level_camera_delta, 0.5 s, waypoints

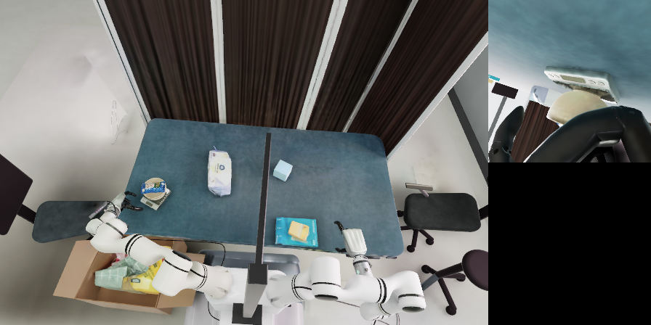R 416 1222 395, -60 72 36, -8 -50 86, 101, tips -37 70 136, -50 155 140, -42 81 86, -56 78 70, -70 82 52. L -496 1317 584, 79 51 34, -53 29 80, 99, tips 18 68 139, 32 154 146, 30 83 81, 46 89 70, 65 85 63. Camera 1376, 1 85 53, 100 -2 0

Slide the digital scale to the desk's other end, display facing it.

R500500500500500500499 L504513516500501500500
